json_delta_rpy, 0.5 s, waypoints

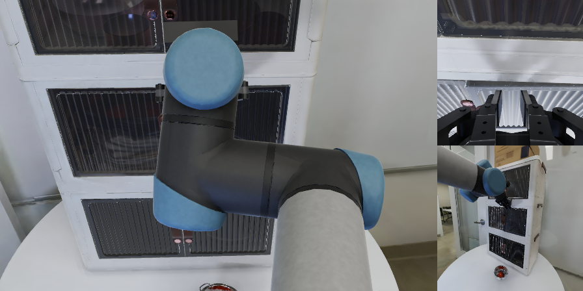R 746 -84 518, 74 -8 -67, -12 -99 -1, 21. Camera 167 -9 947, 73 -13 -67, -18 -98 -1

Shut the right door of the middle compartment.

{"arm": {"position": {"x": 2.8, "y": -0.1, "z": -2.9}, "rotation": {"roll": 0.0, "pitch": 0.2, "yaw": 0.0}}}
